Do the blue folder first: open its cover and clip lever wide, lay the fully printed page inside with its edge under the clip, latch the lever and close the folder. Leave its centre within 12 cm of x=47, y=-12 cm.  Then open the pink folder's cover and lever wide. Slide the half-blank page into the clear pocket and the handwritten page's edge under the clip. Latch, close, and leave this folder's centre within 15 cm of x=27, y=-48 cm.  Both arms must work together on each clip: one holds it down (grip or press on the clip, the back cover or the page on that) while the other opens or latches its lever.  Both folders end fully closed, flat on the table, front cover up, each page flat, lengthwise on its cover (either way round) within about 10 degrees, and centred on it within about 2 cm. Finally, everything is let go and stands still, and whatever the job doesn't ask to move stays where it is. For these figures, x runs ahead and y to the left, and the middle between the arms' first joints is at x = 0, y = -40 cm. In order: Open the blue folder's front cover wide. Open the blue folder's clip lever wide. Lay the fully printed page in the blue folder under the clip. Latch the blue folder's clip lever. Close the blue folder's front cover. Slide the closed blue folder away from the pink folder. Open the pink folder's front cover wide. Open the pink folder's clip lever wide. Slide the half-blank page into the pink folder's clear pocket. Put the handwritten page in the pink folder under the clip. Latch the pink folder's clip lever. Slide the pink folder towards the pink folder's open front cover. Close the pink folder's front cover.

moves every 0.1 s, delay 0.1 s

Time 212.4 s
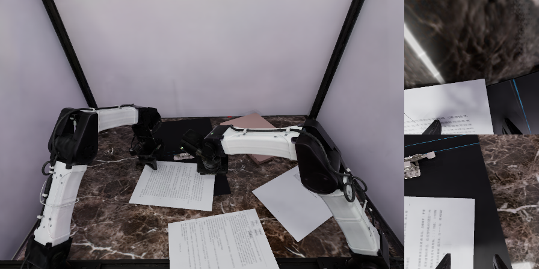C539 R504645382509587548599496487041 L446658401522597492530501595059

L499533470486502504500
R501504499 L499533470486502504500
R501505499 L499533470485502504500
R501505499 L499533470485501504500
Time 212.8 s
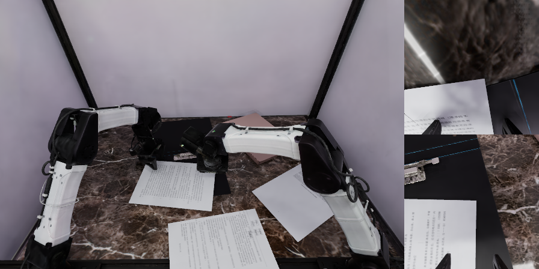C539 R504644382508587548599498487041 L446658401522597492530501595059

R501505499 L499533470485501504500
R501505499 L499533470486501504500
R501504499 L499533470486502504500
R501504499 L499533470486502504500
R501504499 L499533470485502504500
R501504499 L499533470485501504500
R501504500 L499533470485501504500
R501516499 L499533470486501504500
R500526499 L499533470486502504500
R501529499 L499533470485502504500
R501531499 L499533470485502504500
